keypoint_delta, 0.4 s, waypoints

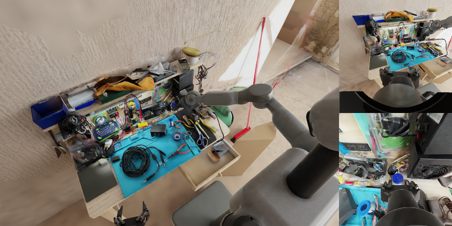R 32 973 844, -36 82 45, 79 0 62, 49. L -159 805 155, -15 60 78, 98 0 19, 89. Camera 1005, 0 77 63, 100 0 0

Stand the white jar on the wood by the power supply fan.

R505490497511500509489499492
